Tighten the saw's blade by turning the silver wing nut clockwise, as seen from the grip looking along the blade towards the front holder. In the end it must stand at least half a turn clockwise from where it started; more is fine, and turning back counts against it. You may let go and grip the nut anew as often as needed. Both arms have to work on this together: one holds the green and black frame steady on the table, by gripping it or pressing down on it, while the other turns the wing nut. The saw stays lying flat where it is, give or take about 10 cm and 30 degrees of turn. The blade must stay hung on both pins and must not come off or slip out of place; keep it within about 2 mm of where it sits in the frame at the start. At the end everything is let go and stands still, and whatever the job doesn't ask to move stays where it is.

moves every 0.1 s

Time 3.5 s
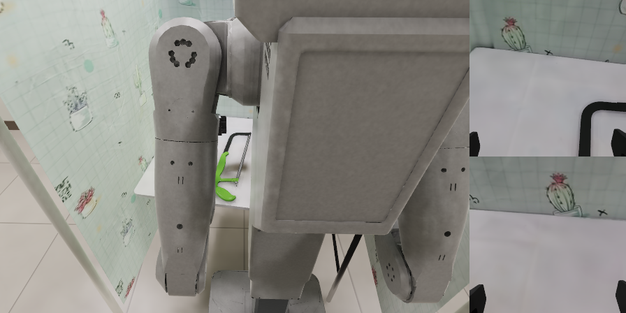C540 R597654479502537593600501498089e587643320 L473650484503533594600497498089e475643323

R485503499498496500460 L503503493499501500460
R472507497496492500460 L505507486497501500460
R463508497495489501460 L507510481495501501460
R482504498498494499460 L504508487496501500460
R484503499498494499461 L503507488497501500460e490495490
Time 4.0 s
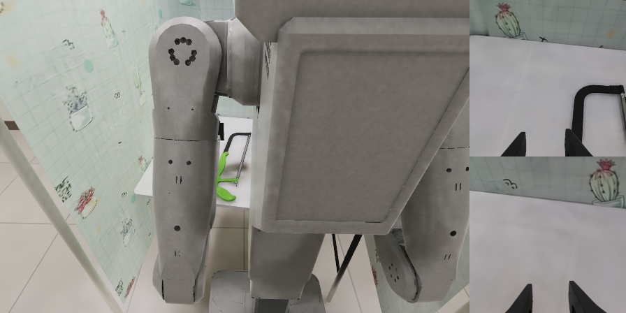C540 R584657478490542590599504509014e588643320 L476653478504537593600498497016e475640319

R476506498496492499476 L505508486497501500474e489493488
R466508497495490500500 L506508483496502501494
R481505499498494499500 L504508487497501501500
R484506499498494499500 L503507488497501501500
R476509498496492499500 L505508485496501500500
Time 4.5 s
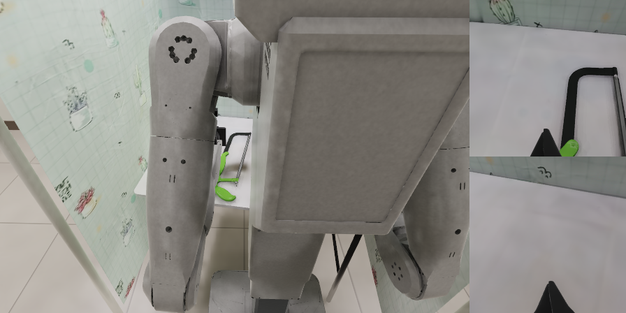C540 R570659477478547586597506522000e591644322 L478655472505541591600499495000e472638313

R466510497495490499500 L506508483496501500500
R480505499498494499500 L504508487497501500500
R484506500498494499500 L504508487497501501500
R478509499496492499500 L505507486496501501500
R467511497495490500500 L506508482496501501500
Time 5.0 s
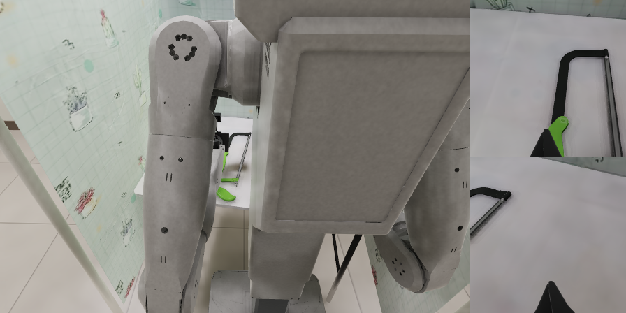C540 R555663475465552578593510536000e593645326 L482658465507545589600499493000e472634308

R480505500498494500500 L503507487497501500500
R483506500498494499500 L503508487497501500500
R477509499496492499500 L505508486496501500500
R467511498495490499500 L507508483496501501500
R481505501498494500500 L504507487497501501500
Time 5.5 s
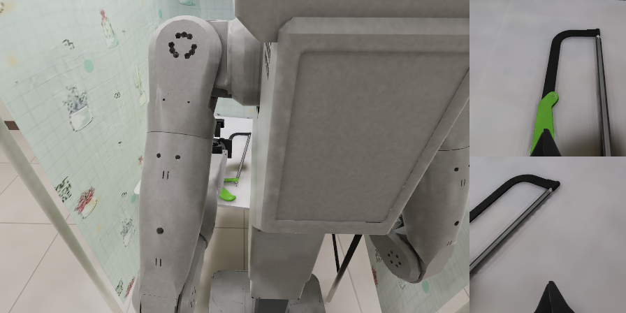C540 R539665474453555569587514548000e594647333 L485662458508550586600499491000e471630303

R484506501498494499500 L503508487496501500500
R478509499496493499500 L504507485496501500500
R468512497495490500500 L506508482496501501500e492490489
R481505501498494500500e505503516 L505507487497501501500e491493492
R483505502498494499500 L503508487497501501500
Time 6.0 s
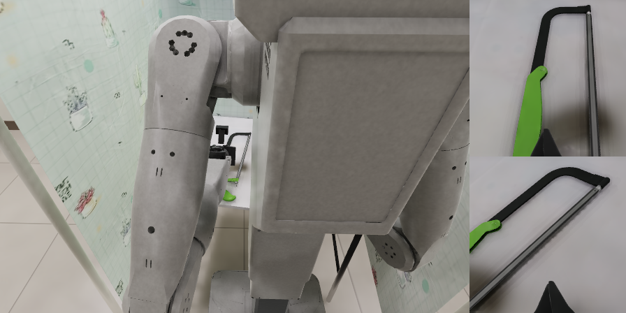C540 R527668473444558559580518557000e595649340 L488665451509554584599500489000e469626298

R477509500497492499500 L503508486496501500500
R468512498495490500500 L506509483496501500500
R482506501497495500500 L504507487497501500500
R482505502498495500500 L504507487497501501500
R474507500497492500500 L505507485496501501500
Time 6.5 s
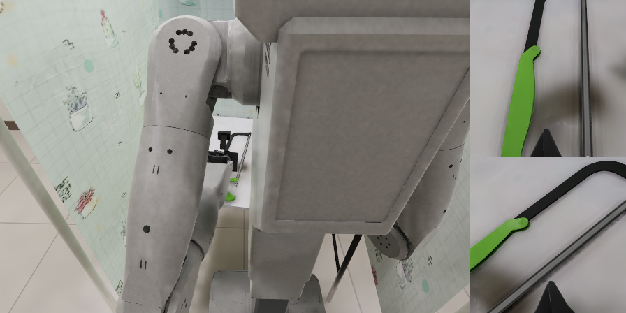C540 R514672471437562547571522566000e595651348 L490668445510558581599500488000e469623294

R465511498495490501500 L506509482496502501500e489490491
R480504503498495500500 L504508487496501500500e488493494
R481504504498495500500 L502508487497501501500
R474507500497492500500e499502525 L504508486497501501500
R469511498495490500500 L505509483496502501500
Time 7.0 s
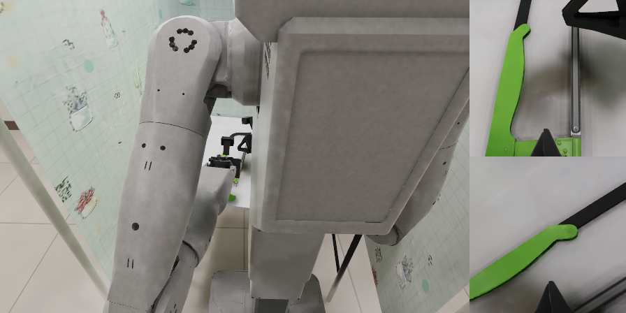C540 R499675469430563533560528575000e593652358 L492671438511562578599500486000e465619291

R481504503498494501500 L504507486496501500500
R487503506499497500500 L502505490
R486506503498496500500 L502504492498500500500e488496499
R484507499498495500500 L503505491497501500500e485497499
R487503501498496500500 L502505493498502501500
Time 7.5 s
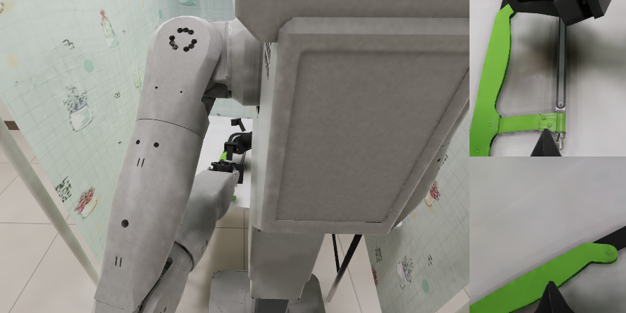C540 R490677469427564524553532579000e591652366 L495674433512565575599500484000e462617289

R492502503 L500503495
R494503503499499500500 L500503495
R494503501499498500500e503499510 L501503495498500500500e488498501
R493504500e504499511 L500503495e485499502
R495503502500498500500 L500503497
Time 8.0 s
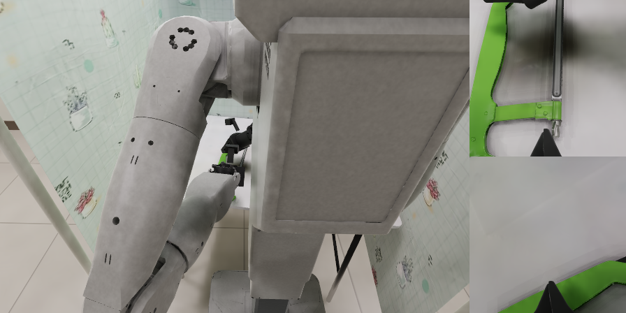C540 R484677468425563519549535580000e589652371 L495675431512566574599500484000e459615289

R499504504 L499503497
R502505503 L500502499
R503503501 Le494501502
R503503501 Le494501502
R502503501
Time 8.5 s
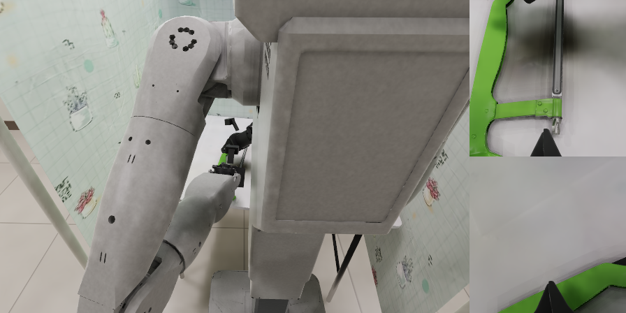C540 R484678469425564519550534580000e589652372 L496675430512566574599500484000e457615289

R503502501 L498501501
R503502501
R502502501
R502502501
R502501501
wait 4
R499511501 L499506503
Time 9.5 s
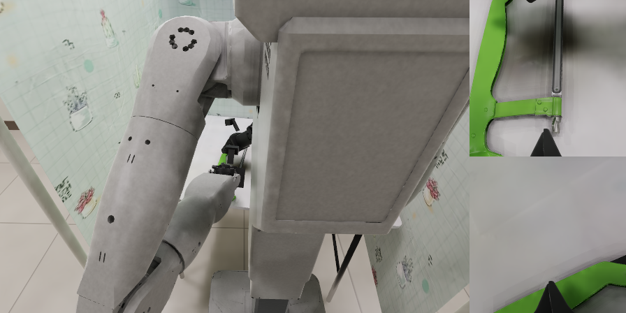C540 R484679469425563519550534580000e590652372 L496676430512567574599500484000e456615289

R499520502 L499510505499499500500
R501523503 L498512507
R500517502 L498508507500498500500e494508509
R497511502 L497508506e493506508
R496509502e501499507 L497507505501498500500
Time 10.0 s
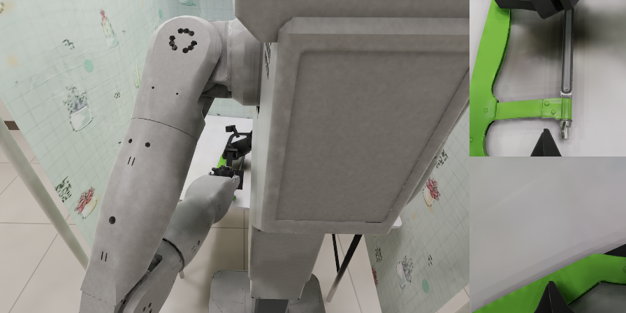C540 R485688470425564519550534580000e590652372 L494681432510567573599500486000e455618292

R496506501e502499507 L498505504
R498504500 L498504503500498500500
R502506502 L498505503500498500500e494504506
R503506501 L498504503e490503506
R503506500 L499503503
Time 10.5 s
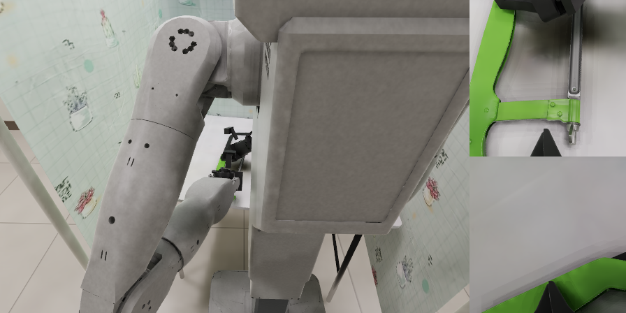C540 R483689470425563519549534580000e590652374 L493683433508567573599500489000e454619294

R504508500 L499502503501499500500
R505509500 L500502502
R504507500 Le494501503
R504507500 Le493501503
R504507500e504499504 L500498501
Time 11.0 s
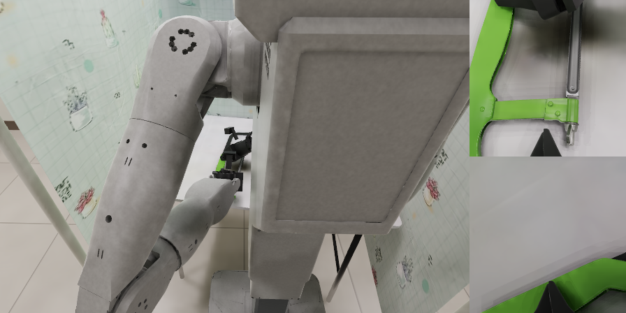C540 R483689470423561519548535580000e591652374 L493684433508567574599499490000e453620295

R505507501e504499504
R506507501
R505506501
R504506500
R504506500
R504505500
R503505500
R503504500
R503505500
R503505500
R503504500
R503504500
R503505500
R503505500
R503505500
R503504500 L501504504
R503504500 L501508507
R503504500 L505506505500503500500
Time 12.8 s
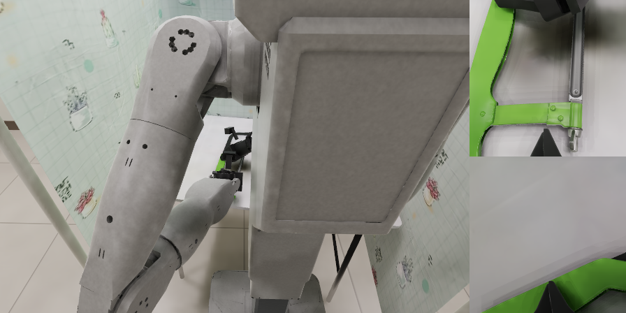C540 R483689470423561519548535581000e592652374 L493685435508567574599500490000e452621296

R503505500 L510503501500506500500e481503510
R503505500 L510501499500507501500e476501510
R503505500 L508500499500507501500
R503504500 L507500500500506501500
R503504500 L508500499499505500500
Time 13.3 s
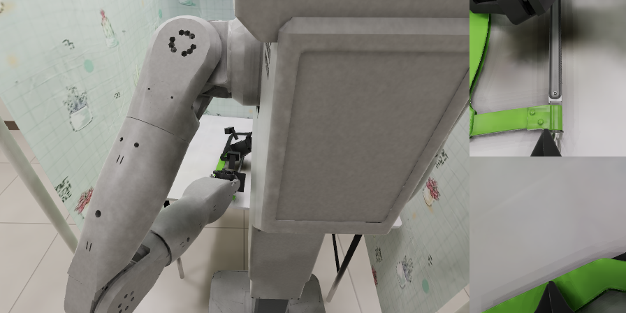C540 R483689470423561519548535581000e592652374 L497686435514567573598500481000e445622300

R503505500 L506500499499504500500
R503505500 L506501499500504500500e482500509
R503504500 L508502498500504500500e479500511
R503504500 L507503498499504499500
R503505500 L504504499
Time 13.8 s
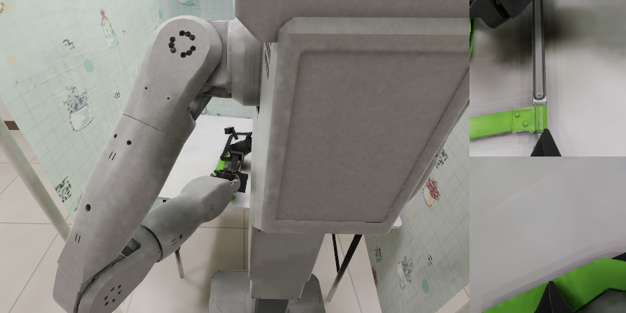C540 R483689470423561519548535581000e592652374 L500685434518567572597501475000e439622303

R503504500 L502504499
R503504500 L502504499e494500504
R503505500 L502503499e494500504
R503505500 L502503499
R503504500 L501502499
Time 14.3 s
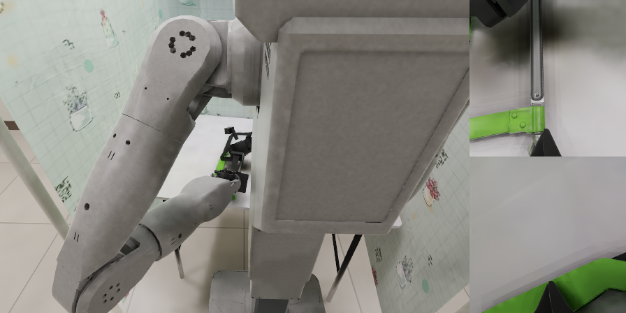C540 R483689470423561519548535581000e592652374 L500686435518567572597500475000e438622304

R503504500 L501502499
R503505500 L501502499
R503505500
R503504500
R503504500
R503504500
R503505500
R503505500
R503504500
R503504500
R503505500
R503505500
R503504500 L500502499500501500500
R503504500 L501503499
R503505500 L501506499
R503504500 L500507499e491500506
R503504500 L498507500e490500507
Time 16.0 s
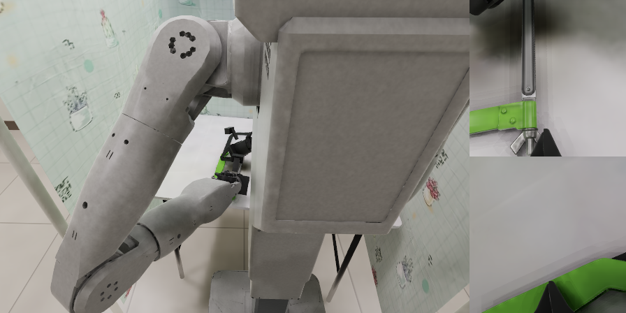C540 R483689470423561519548535581000e592652374 L502689433520567571597499474000e437622305

R503505500 L495505501501499501500
R503504500 L494503502
R503504500 L494502503501497501500
R503505500 L495501502
R503505500 L496500502e495500503
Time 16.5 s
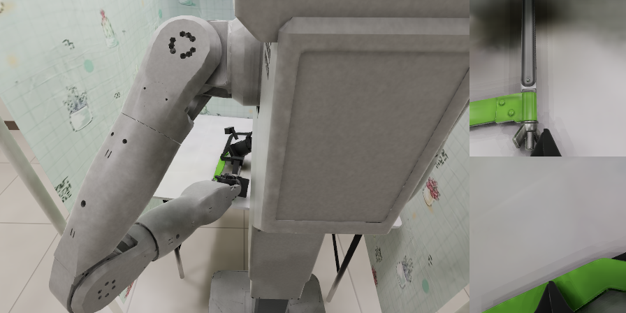C540 R483689470423561519548535581000e592652374 L501691433519567571597499475000e435622306

R503504500 L496499502e494500504
R503505500 L495498503
R503505500 L497498503
R503504500 L497498503
R503504500 L497498503
R503504500 L498498502
R503505500 L498499502
R503505499 L498499502
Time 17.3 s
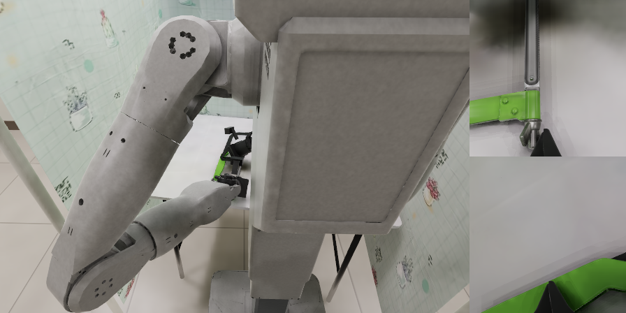C540 R483689470423561519548535581000e592652374 L500691433518567572597499476000e434622307

R503505499
R503504500
R503504499
R503505499 L504498499500503500500
R503505499 L509496498500506500500
R503504499 L510486497500507500500
R503504499 L509478494499505499500e482493505
R503505499 L501478494499499499500e489491498
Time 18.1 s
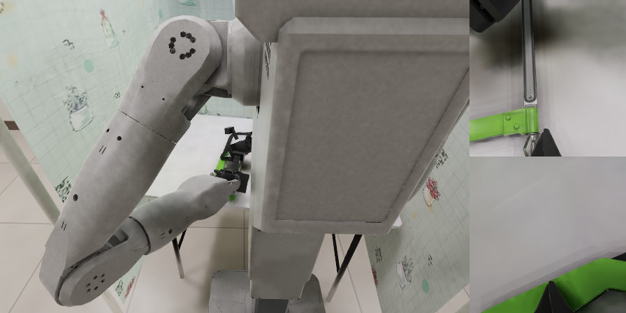C540 R483689470423561519548535581000e592652374 L501684434521566572596501471000e430621308

R503505499 L492484494499494499500
R503504499 L485495496499490499500
R503504499 L485503494498488498500
R503505499 L489509497498489498500e510501494
R503505499 L492512500498491498500e506504500
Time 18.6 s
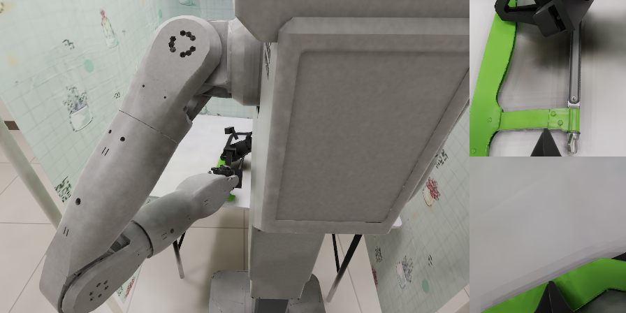C540 R483689470423561519548535581000e592652374 L493682435507567574599501489000e433620305

R503504499 L499514500499498499500
R503504499 L505511502
R503504499 L510507500499504499500
R503505499 L515504497499507499500e486500511
R503505499 L515501495499508499500e481498512
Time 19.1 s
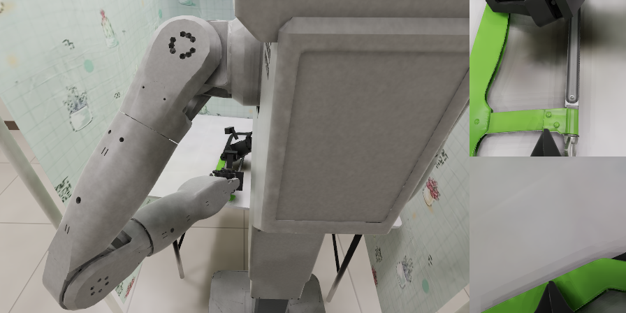C540 R483689470423561519548535581000e592652374 L495685436510567574599501486000e432622308

R503505499 L512500496499507499500
R503505499 L510500497499506499500
R503504499 L513500496499507499500
R503504499 L513501495499507499500e486499511
R503504499 L510502496499506499500e485498511
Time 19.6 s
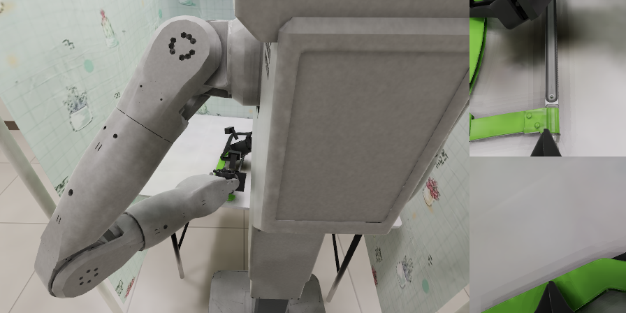C540 R483689470423561519548535581000e592652374 L498685435515567573598502478000e426621312

R503505499 L511504496499506499500
R503504499 L512506494499506499500
R503504499 L514504491499506499500
R503505499 L514500489498507498500
R503505499 L511500490498505498500e487496507
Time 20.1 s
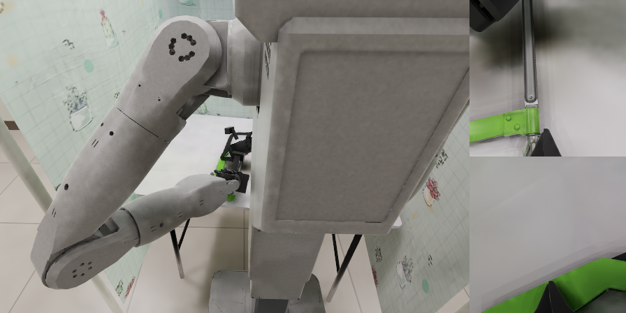C540 R483689470423561519548535581000e592652374 L501686434522567571595501470000e422621315

R503504499 L506493489499503499500e485492505
R502504499 L504486488
R503505499 L504488490
R503505499 L504497491498502499500
R503504499 L503503493498502499500
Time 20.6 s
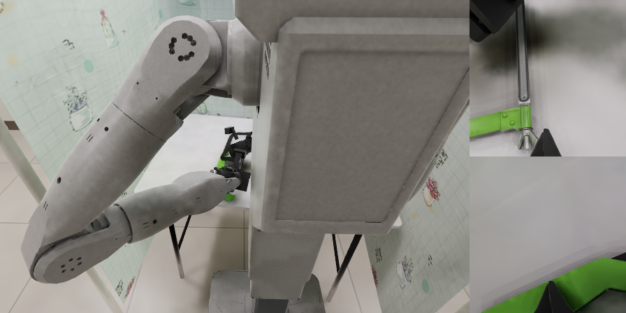C540 R483689470423561519548535581000e592652374 L502681432523566572595501469000e418619316

R503504499 L504503494
R502504499 L504503495
R502505499 L504503494
R503505499 L502502496
R503504499 L501502497
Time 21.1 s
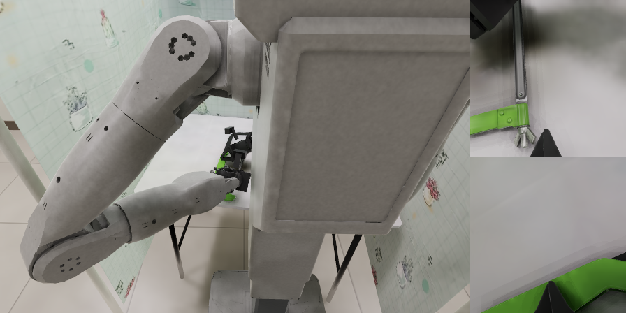C540 R483689470423561519548535581000e592652374 L503681432524566571595500468000e418618316

R503504499 L501501498
R503504499
R503505499
R503505499
R503505499
R499495500499500500500 L500490500501499500500
R496484501500501501500 L500480500502498500500
R502470501501503505540 L494467500506496498540
R505457500503505511540 L488461501510495497540e483481495
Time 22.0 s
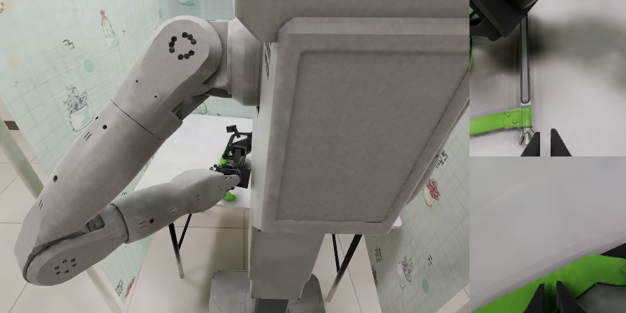C540 R487686472425563523552534578018e592652372 L502673431523562575596499471017e416615314

R507450497504505515540 L481461500511494498540e476476497
R508451494504505516540 L481464500510495499540
R509456494504504515540 L481468500510494498540
R510460495504504515535e513499480 L481472500510494498536e478478502
R507468496504504513518e511498484 L485481498508495498520e479482507
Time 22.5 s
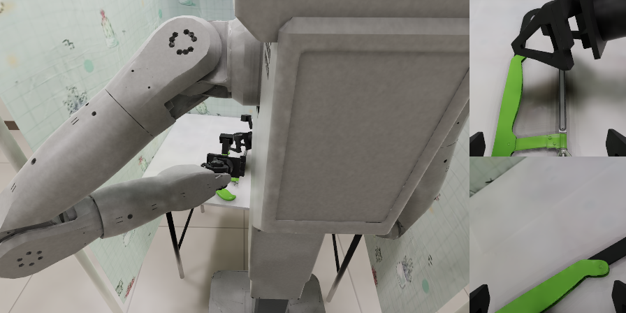C540 R494670471418547534554539575086e596652361 L492658431516547587598500482085e408605312

R505473497504503512507 L488487500508497499508
R499480498503501509500 L494493501505498499500
R494483497501499507500 L498498499
R492484498501499505500
R492484499501499505500 Le498500504
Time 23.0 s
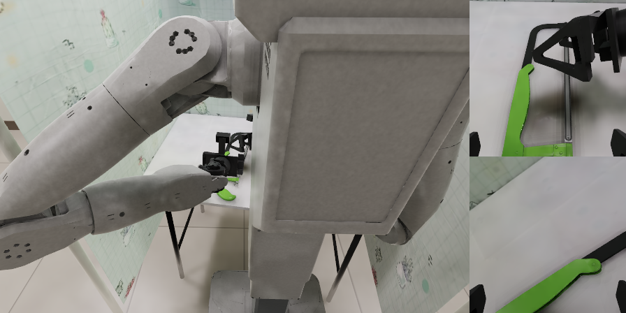C540 R497669471418543538555540574090e598651357 L490655432515542590599500484088e404602314

R492483499502499505500 Le498500504
R492483499502498505500 L499499502
R494488500501499504500 L500499502
R496494500
R498496500
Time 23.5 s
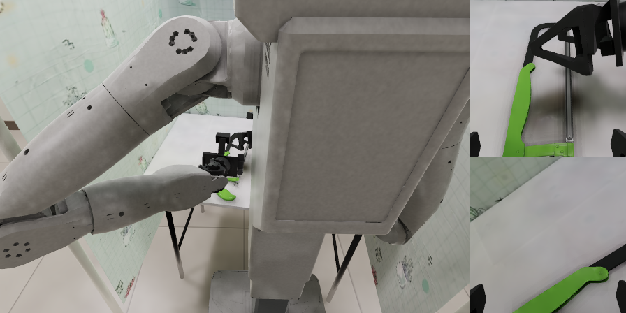C540 R496666471416540537553541575090e598651357 L490655432515542590599500484088e404602314

R498497500
R499498500
hold
hold
hold
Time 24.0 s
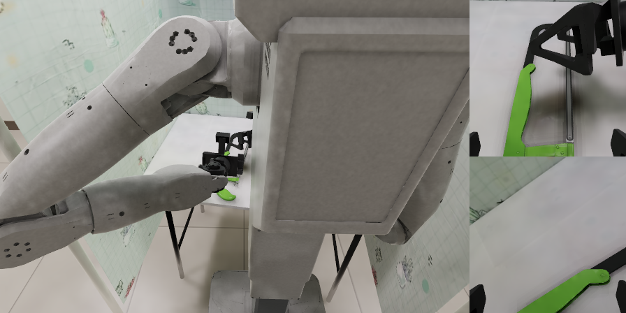C540 R496665471416539538552541575090e598651357 L490655432514542590599500484088e404602314

hold
hold
hold
hold
hold
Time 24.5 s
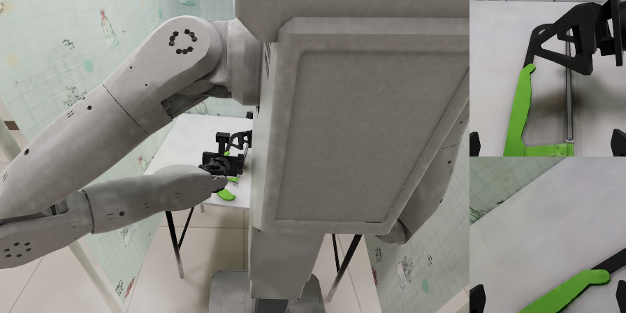C540 R496665471416539538552541575090e598651357 L490655432514542590599500484088e404602314

hold
hold
hold
hold
hold
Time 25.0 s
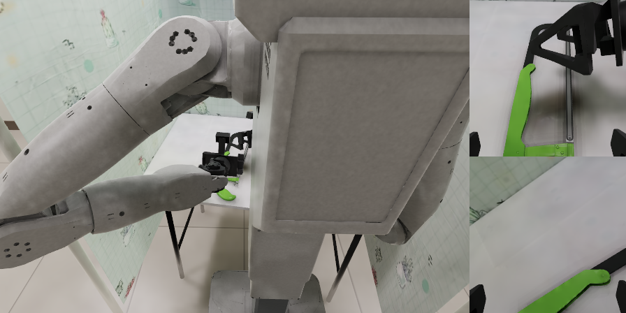C540 R496665471416539538552541575090e598651357 L490655432514542590599500484088e404602314

done
